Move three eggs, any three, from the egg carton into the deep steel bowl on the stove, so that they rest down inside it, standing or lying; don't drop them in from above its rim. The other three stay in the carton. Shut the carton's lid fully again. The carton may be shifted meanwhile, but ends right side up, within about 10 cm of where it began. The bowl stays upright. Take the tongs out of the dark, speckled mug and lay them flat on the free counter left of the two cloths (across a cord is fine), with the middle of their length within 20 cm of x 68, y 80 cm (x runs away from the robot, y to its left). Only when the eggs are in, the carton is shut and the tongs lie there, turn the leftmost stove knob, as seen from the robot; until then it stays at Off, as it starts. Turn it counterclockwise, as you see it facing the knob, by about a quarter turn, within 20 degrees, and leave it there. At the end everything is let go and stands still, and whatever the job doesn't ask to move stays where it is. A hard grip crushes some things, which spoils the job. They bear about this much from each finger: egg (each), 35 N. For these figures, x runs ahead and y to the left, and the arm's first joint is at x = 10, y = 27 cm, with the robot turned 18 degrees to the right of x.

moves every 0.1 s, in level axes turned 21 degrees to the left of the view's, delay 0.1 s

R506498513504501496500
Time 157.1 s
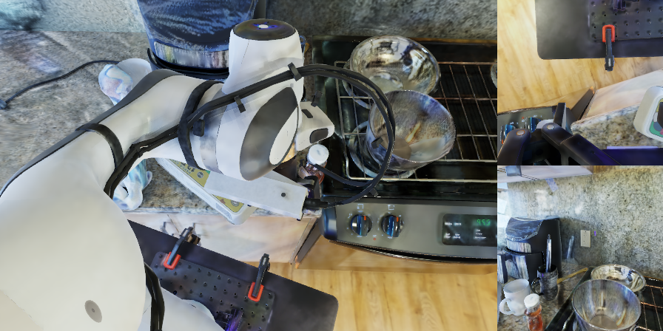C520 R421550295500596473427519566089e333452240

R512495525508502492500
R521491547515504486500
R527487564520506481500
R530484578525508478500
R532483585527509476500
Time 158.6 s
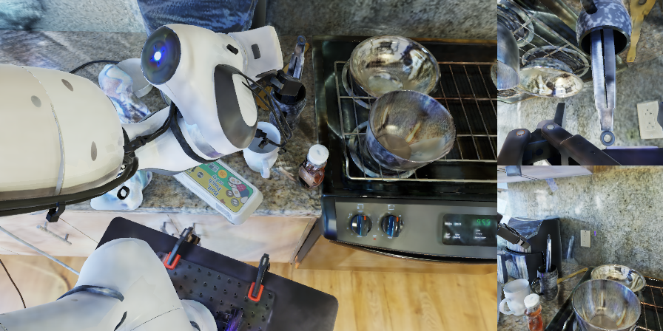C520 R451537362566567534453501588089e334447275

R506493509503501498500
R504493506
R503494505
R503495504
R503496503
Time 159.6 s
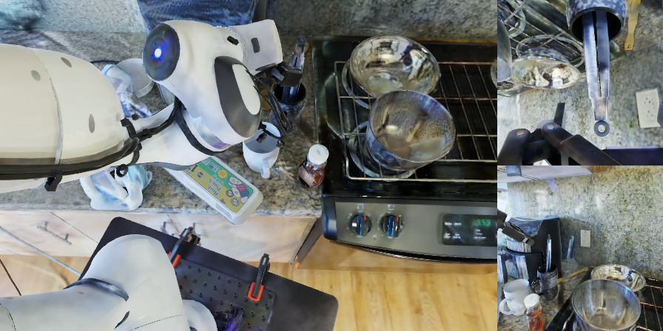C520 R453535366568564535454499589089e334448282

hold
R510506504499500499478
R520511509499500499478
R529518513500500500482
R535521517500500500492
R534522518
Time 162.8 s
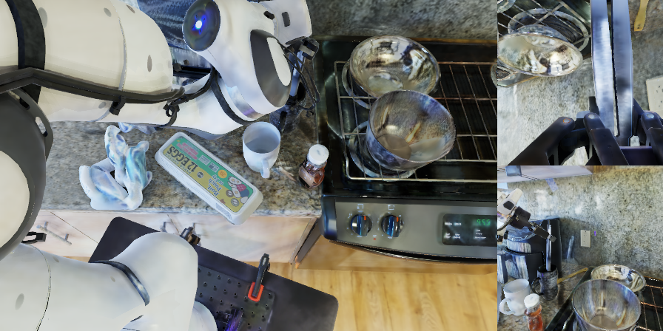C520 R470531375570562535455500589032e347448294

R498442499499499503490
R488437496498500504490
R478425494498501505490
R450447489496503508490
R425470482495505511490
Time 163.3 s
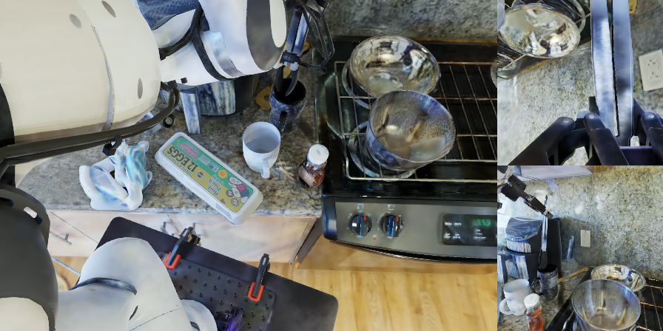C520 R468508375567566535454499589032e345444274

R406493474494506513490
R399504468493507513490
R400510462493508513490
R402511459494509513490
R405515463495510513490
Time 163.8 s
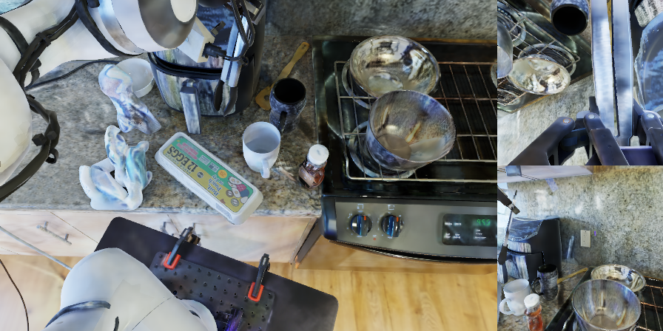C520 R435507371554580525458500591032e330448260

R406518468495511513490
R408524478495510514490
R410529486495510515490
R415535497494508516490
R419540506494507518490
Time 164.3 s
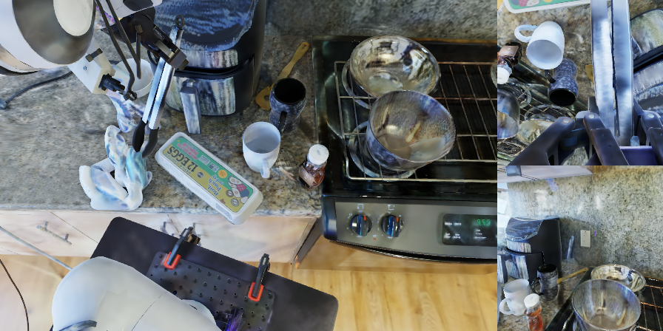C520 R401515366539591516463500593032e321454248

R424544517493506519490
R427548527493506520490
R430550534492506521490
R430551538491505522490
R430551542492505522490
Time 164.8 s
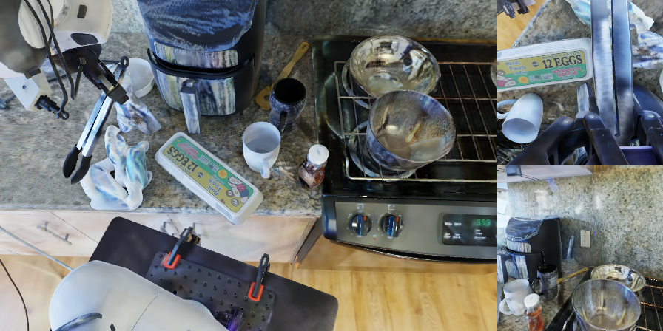C520 R368534373516599506465500594032e328450254

R431552545492505522490
R431552548493505522490
R432553550492505522490
R433552553492505522490
R434553556492505521490
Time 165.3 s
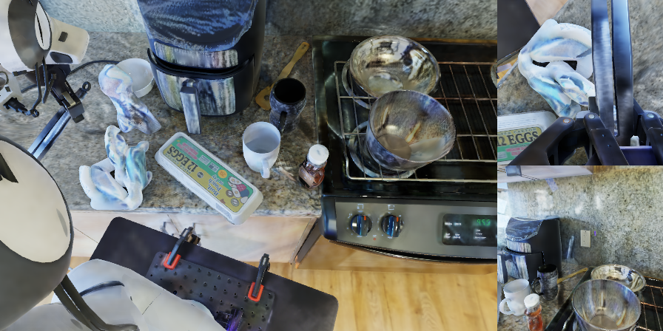C520 R340554386491600497465499594032e348445277

R435554561492505521490
R434556563491505521490
R434559565490504519490
R437561567490504517490
R443558565491504514490
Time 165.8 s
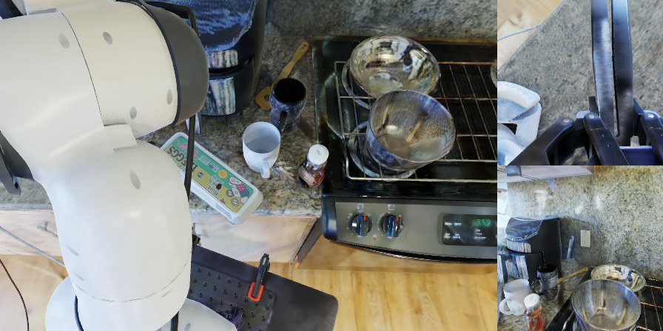C520 R316571405465593490466497594032e375457310

R449554561493504511490
R458546554494503508490
R464539548495503505490
R470534542495502504490
R473532537495501503490
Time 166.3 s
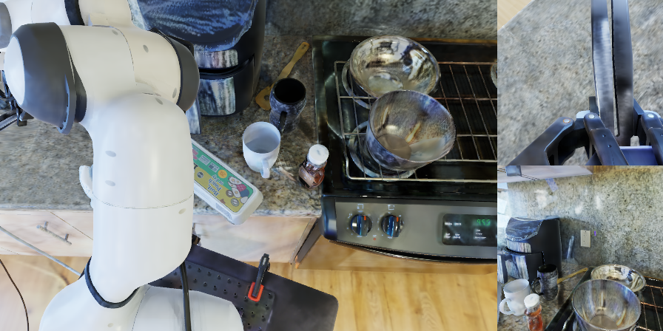C520 R296587424447584486468496595032e377483334

R481530529495501501490
R488529521496500499490
R495528514497500497490
R499526508498499495490
R502524504499499494490
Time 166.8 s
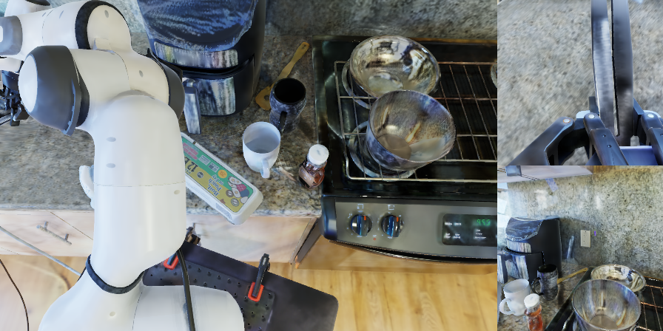C520 R288596433441579484470498595032e373498342

R504522502499498494490
R505517500499498494490
R505512500499498494490
R505509499499499493521
R505507498499499493521
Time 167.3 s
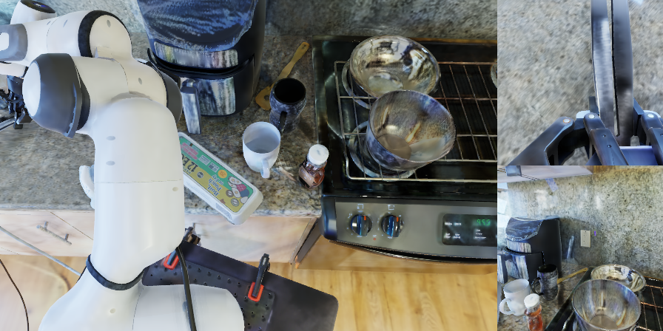C520 R288601434440578483470498595032e371502344

R506506497499498493521
R506507497499499493514
R506506497499499494505
R504504498499500495500
R503502498499501496500
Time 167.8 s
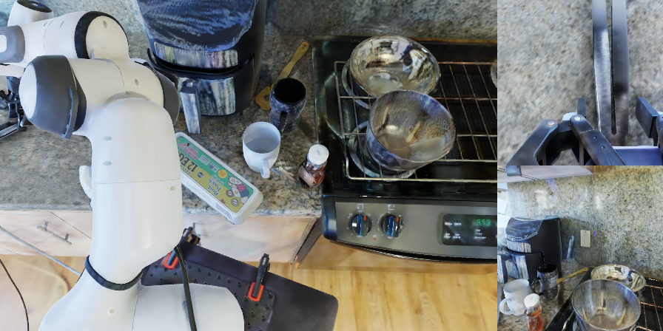C520 R288602434443581482469499595053e370503344

R503499499
R503498499
R502497498
R502498498
R501499498
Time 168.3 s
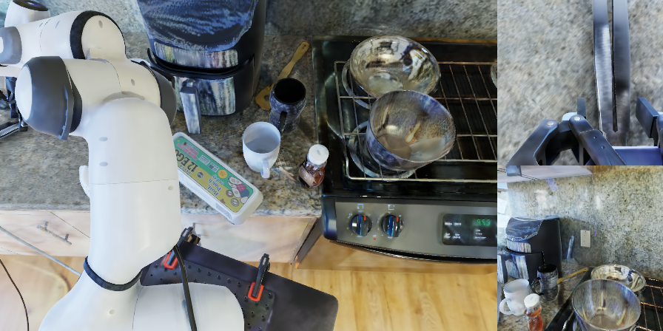C520 R289602434446582482470500595053e369502344

R500500497
R499501497
R499501497
R499500498
R500500499
hold
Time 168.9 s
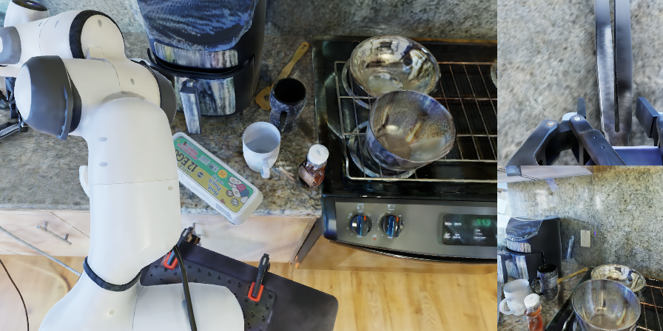C520 R289602433446582482469501595053e369502344

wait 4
R500485500
R500470500
R512455485501502497535
R523445468501503494535
R539447445502505489531
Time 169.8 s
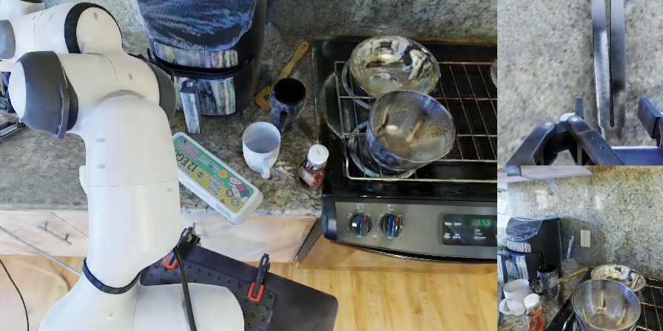C520 R291596433448584484470500595062e370495341

R552454429503506486522
R560462417503507483513
R563467411504508481500
R565471411504508480500
R566472412505508479500
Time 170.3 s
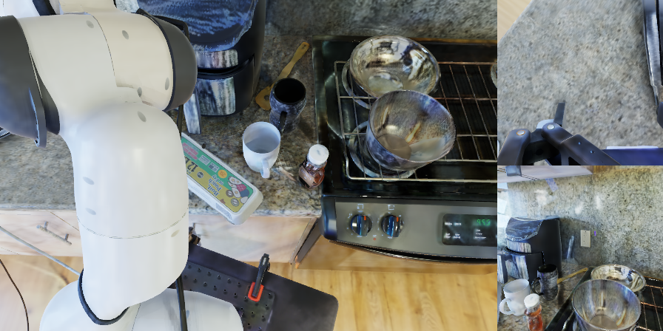C520 R309581413462592490477501597088e374467321

R568475416505511479500
R569477420506514479500
R572481425505521480500
R574484428504527481500
R576489433503532481500
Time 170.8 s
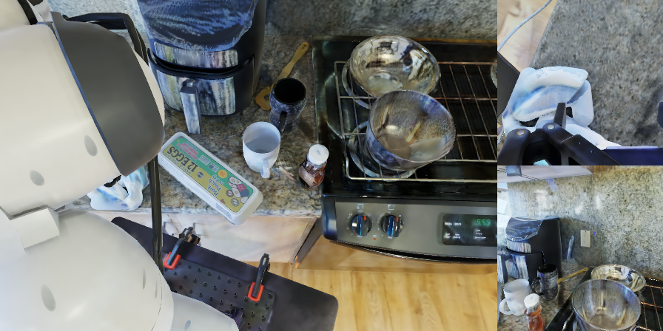C520 R335574384482598496498504600088e360446289

R577492438503534482500
R577495442503535483500
R575497445502535484500
R574501447502535484500
R573503450502535484500
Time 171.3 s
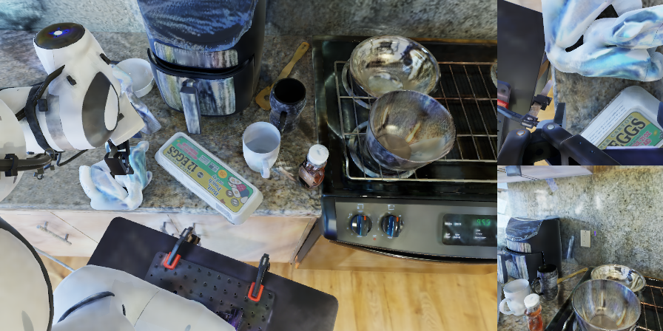C520 R367574360503600498544500590088e341445265

R568509457502532485500
R564513463501530486500
R557519472500526487500
R551524479499523488500
R539524489498518490500
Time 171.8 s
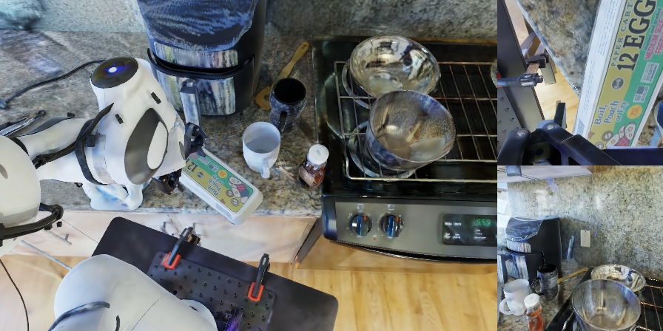C520 R394579340518598495579488561088e330448262

R527523498498513493500
R511517508499506497500
R500511515
R493507519500497501500
R491504520500495501500
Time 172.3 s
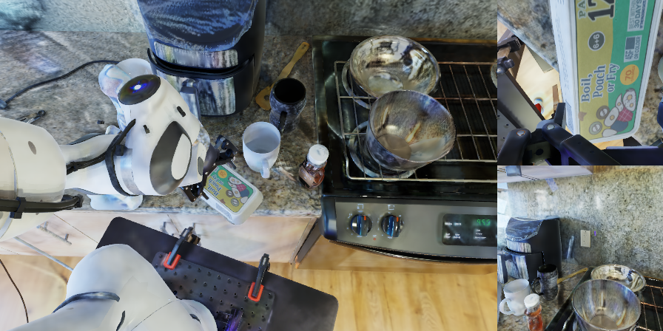C520 R406584333526596489588481544088e330448271

R491503521500495501500
R491503520500494502500
R492502518500495502500
R494502514500497502500
R497501509
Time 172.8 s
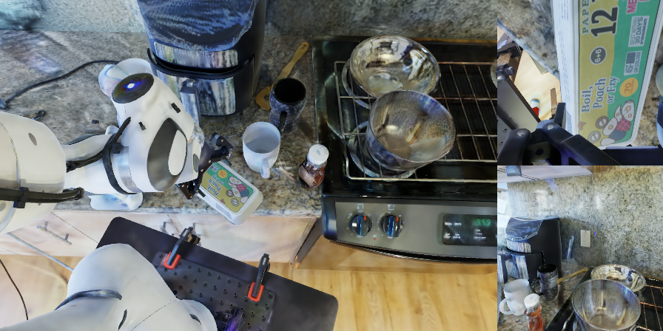C520 R404585337526596490586481548088e331448273

R499501504
hold
R501500498
R501499497
R501499498
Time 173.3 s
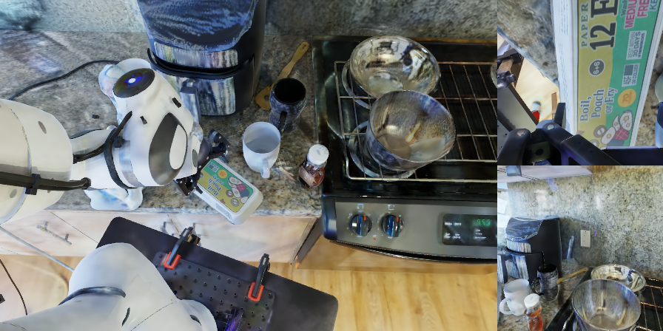C520 R403585339525596490586483548088e334447274

R501499498
R501499498
R501499498
R501499498
R501499498
R501499498
R501499498
R501499498
R500499498
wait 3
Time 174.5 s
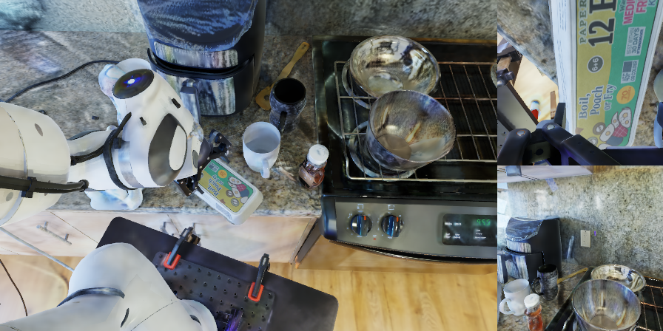C520 R404585338526596490586482548088e333447274

hold
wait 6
R499507498
R498514497
R498520498
R499523500
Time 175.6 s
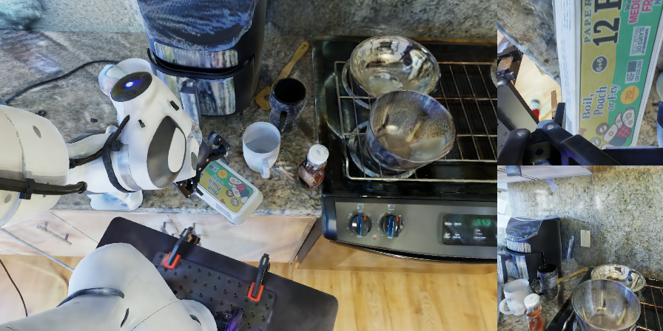C520 R403586338526596490586482548088e333447274

R500520502
R501515504501499503500
R502509506501499503500
R503506508501499503500
R505505509501499503500
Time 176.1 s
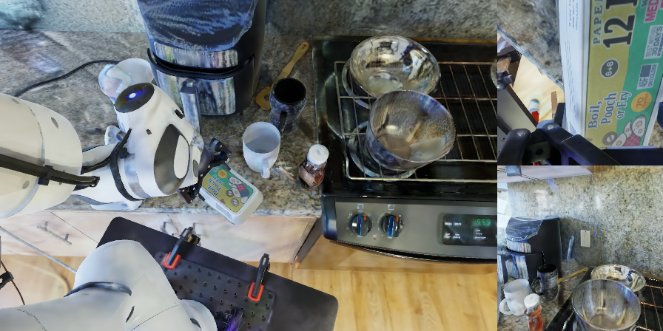C520 R403591336527596489586481548088e336447279

R506504511500499504500
R505504511499499506500
R504504512498499509500
R501505510496499512500
R500505509494499514500
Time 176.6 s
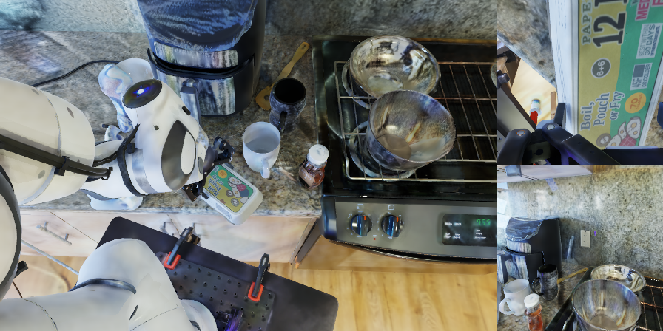C520 R405591337525596488586484548088e340446281

R500505509495499514500
R500505509495498513500
R500504508497498511500
R499504507498498509500
R498504506499498507500
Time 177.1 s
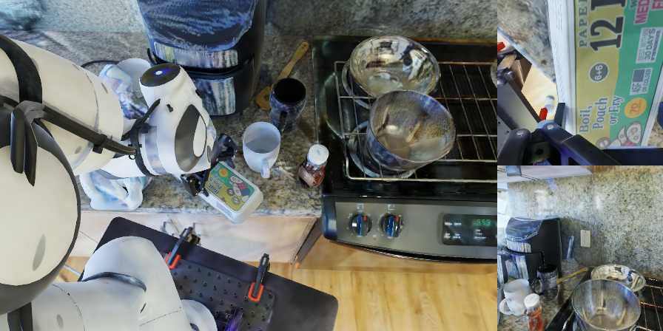C520 R406592338516597482588495548089e348445283

R497504505500497506500
R497505505500497506500
R496505505500497506500
R496505505500498506500
R496505505500498506500
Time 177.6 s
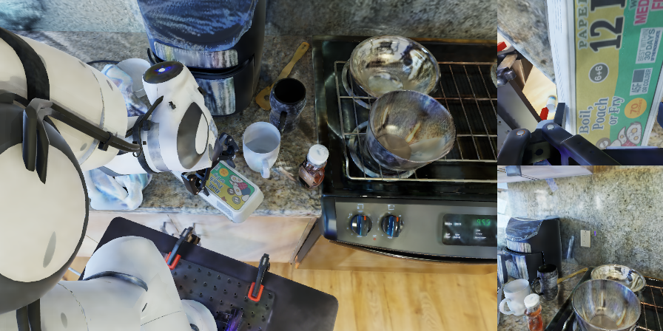C520 R406592338515597482588496548089e349445283

R497503505503498499500
R497501505507498493500
R499501506506498494500
R501500504504498496500
R504501503499499503500
R504504504496500510500
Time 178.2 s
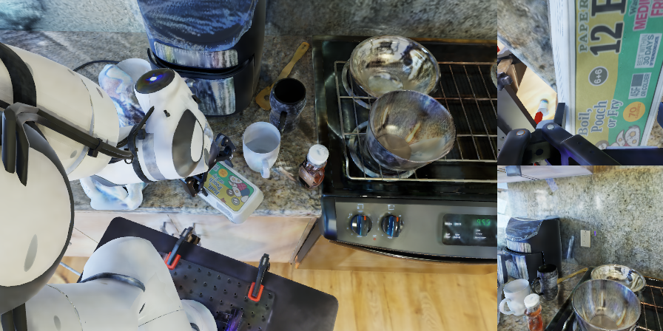C520 R405592339519597486587490549088e347445283

R503504504496500510500
R502503507497499509500
R500503508499498508500
R499503507500498506500
R499503507500498505500
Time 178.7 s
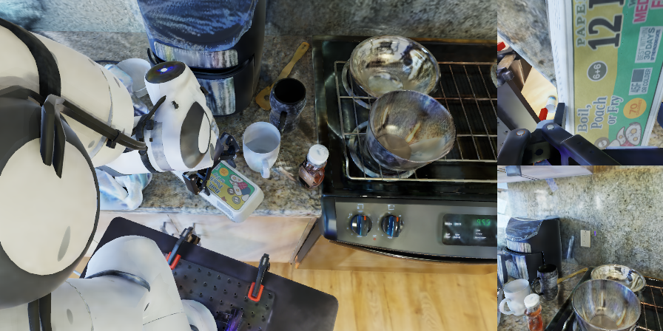C520 R407592338514597482588496548089e351445284

R498504506500498505500
R498504506500498505500
R498504506500498505500
R498504506500498505460
R498504506500498505460
R498504506501498505460
R498504506501498505490
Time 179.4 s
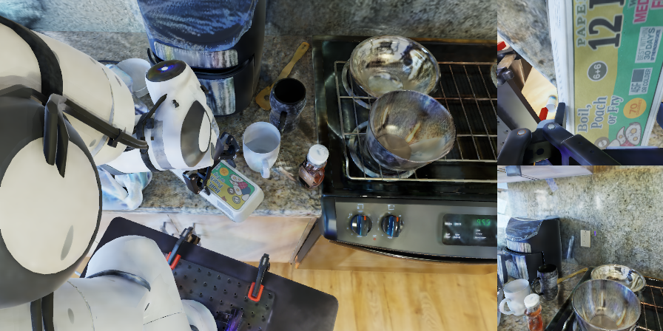C520 R407592338514597481588497548088e350445283

R498504506501498505490
R498504506501498505490
R498504506501498505490
R498504506501498505490
R498504506501498505490
R498504506501498505490
R498504506501498505490
R499496503501499501490
R499488499502500498490
R498487497503500496490
R498486494503499495490
R500487491502498494490
R501489489503498494490
R502491488504498493490
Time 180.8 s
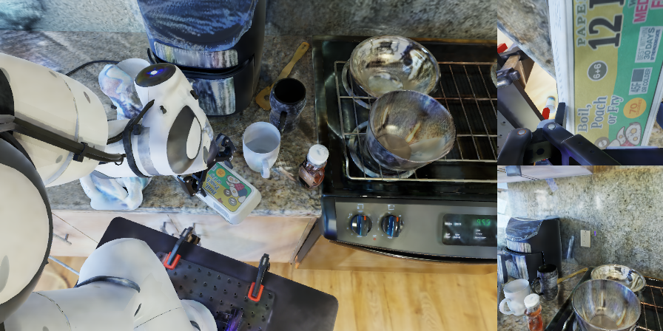C520 R404590337517597483588493547087e342445280

R503491488505498492490
R503490489507498489490
R504489490509498486490
R503487492510499482490
R502486493511500480490
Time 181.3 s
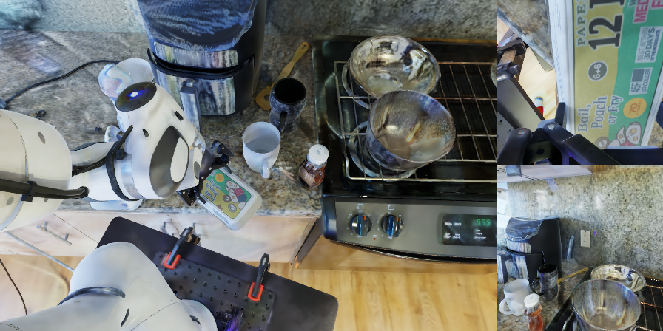C520 R403588333527596489586481547087e329449274

R502485494512500478490e357614461
R504484494512498475490e338683436
R507485494510497475490e352728420
R509486495509497476490e382757408
R513486499508496479490e414729419
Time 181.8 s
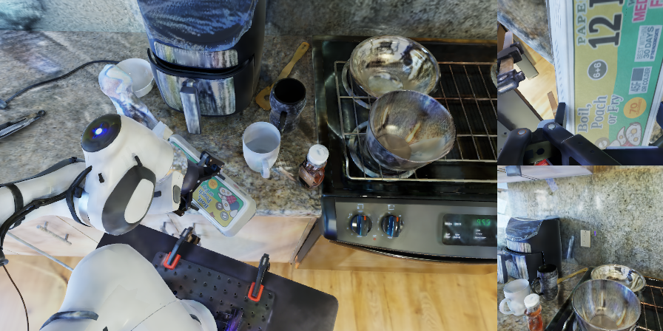C520 R397588330539592496585466541087e301471263

R521481506508495480490e444694434
R528477510508495482490e468654455
R531475511506496484490e485609477
R526479510504497489490e494563496
R513490506502498496490e497526506
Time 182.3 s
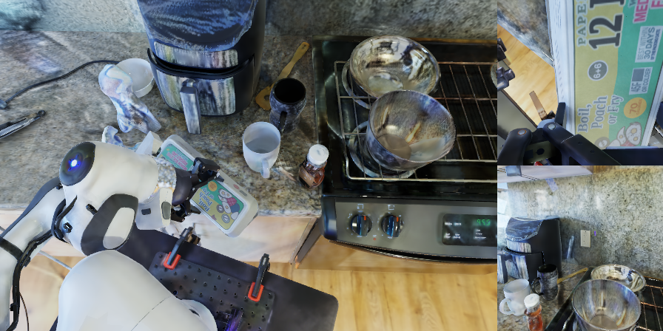C520 R400585330553585503577450540087e282518244

R503499504e498504509
R499503503500497502490e498495509
R499504503500497502490e498492508
R499503502e498491508
R499503502e498490507
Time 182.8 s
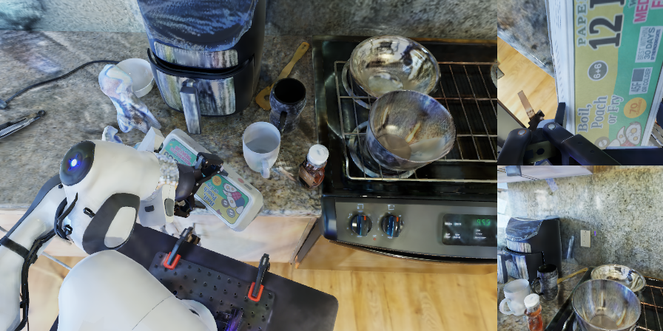C520 R402583330555583504576448540087e282526244

R499502501e498489506
R499502501e499489505
Re499489503
Re499489502
Re499489502
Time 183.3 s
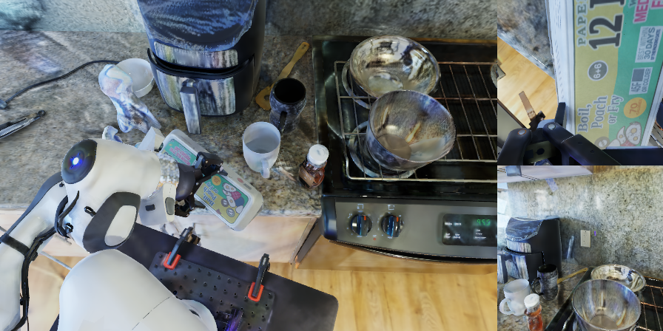C520 R402584331554584504576449541087e282526245

Re499489502
Re499488502
R500500499500500500514
hold
hold
Re500498499
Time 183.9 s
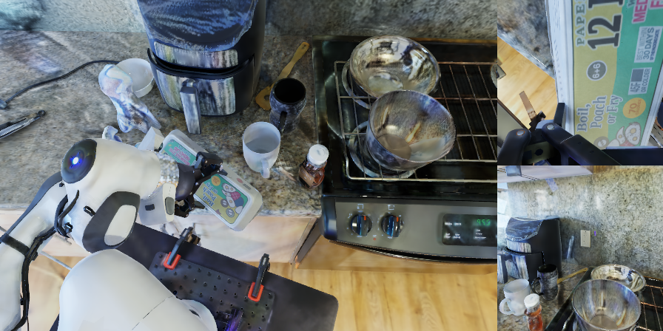C520 R402584331554584504576449541089e282527245

Re500496499
Re500493499
Re500491499
Re500490499
Re500489499
